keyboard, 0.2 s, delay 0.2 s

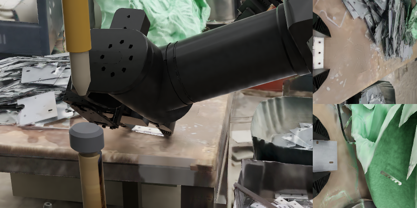R 161 376 1337, -61 76 22, 34 0 94, 56. L -18 376 825, 29 64 71, 92 1 -39, 57. Camera 387, -1 38 93, 100 2 0

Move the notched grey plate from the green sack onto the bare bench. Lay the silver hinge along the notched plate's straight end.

R> d1 r11 s1 x14 L> d1 r10 s1 e1 l1 x14
